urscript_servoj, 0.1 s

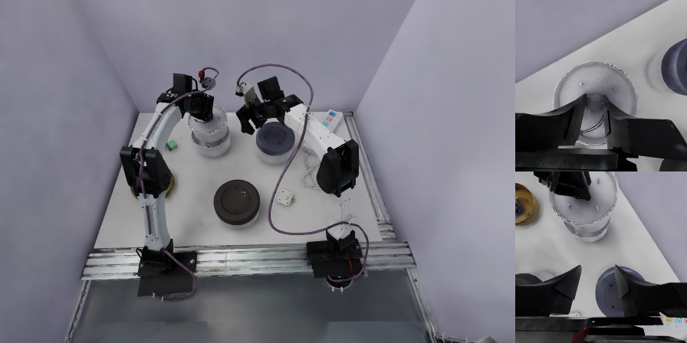R joints 27 119 115 -38 -21 -19, 471 -15 209, 46 63 -62, 81 -58 2, 70. L joints -12 128 123 -40 15 15, 560 151 181, 63 -41 -66, -55 -83 -1, 36. Camera -135 6 857, 51 -5 -86, -8 -100 2
servoj([0.4664, 2.0807, 2.0041, -0.6599, -0.3647, -0.3275]) # right
rq_move(50) # right
servoj([-0.2036, 2.2253, 2.1511, -0.6912, 0.2705, 0.2689]) # left
rq_move(150) # left

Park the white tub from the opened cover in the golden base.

rq_move(53) # right
servoj([-0.1975, 2.2762, 2.4423, -0.9534, 0.2684, 0.2616]) # left
rq_move(254) # left
